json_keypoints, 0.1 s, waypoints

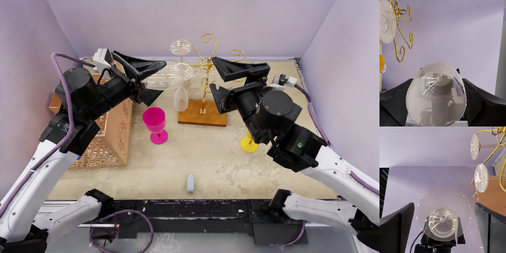R 266 -63 439, 95 31 -1, -1 -1 -100, 87. L 267 79 439, 71 -70 -2, 2 0 100, 68. Camera -112 9 859, 48 0 -88, 0 -100 0
{"right": {"points": [152.3, -99.7, 440.7, 266.9, -62.3, 492.7, 266.1, -63.6, 386.2]}, "left": {"points": [182.0, 162.9, 441.3, 268.4, 78.4, 483.0, 266.2, 78.6, 395.0]}}

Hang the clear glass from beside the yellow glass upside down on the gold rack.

{"right": {"points": [151.4, -100.4, 441.6, 266.3, -64.0, 476.1, 265.6, -64.9, 403.9]}, "left": {"points": [180.9, 161.8, 440.6, 265.9, 76.4, 474.4, 264.7, 76.6, 403.6]}}
